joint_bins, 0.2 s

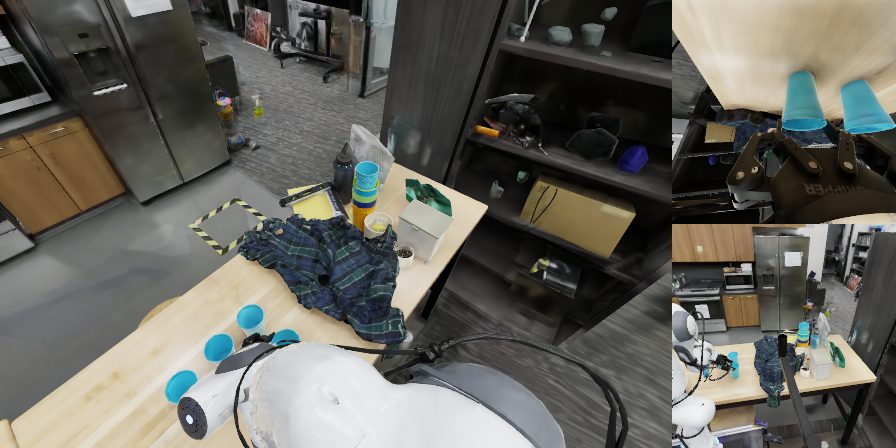R joints -23 -2 19 -150 -75 135 136, 437 -157 98, 15 -69 -71, 98 20 1, 74. Camera 142 37 904, 40 -56 -73, -80 -59 1

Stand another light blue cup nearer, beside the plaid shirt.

126 128 130 128 128 128 128 173
